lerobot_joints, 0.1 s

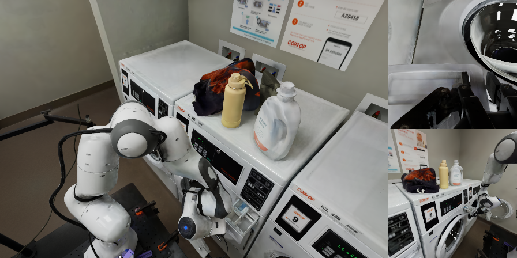R joints 14 23 -43 -150 125 146 -145, 388 -221 -325, 55 0 -83, 0 100 0, 23. Camera 40 -434 663, 48 54 -69, 75 -66 0
{"j1.pos": 14.5, "j2.pos": 22.7, "j3.pos": -43.3, "j4.pos": -149.5, "j5.pos": 124.8, "j6.pos": 145.6, "j7.pos": -144.7, "grip.pos": 27}

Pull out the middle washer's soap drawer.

{"j1.pos": 14.1, "j2.pos": 21.6, "j3.pos": -43.7, "j4.pos": -150.2, "j5.pos": 122.3, "j6.pos": 146.0, "j7.pos": -143.3, "grip.pos": 50}
